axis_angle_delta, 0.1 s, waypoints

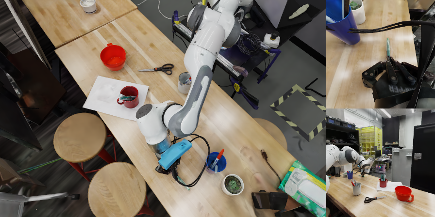R 736 435 16, 5 59 -81, 100 1 7, 9. Camera 886 531 962, -30 -34 -89, -75 66 0

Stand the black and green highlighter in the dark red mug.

position: -0.2 -0.3 1.6; rotation: -0.27 0.85 0.45 0.2; gripper: 0.1
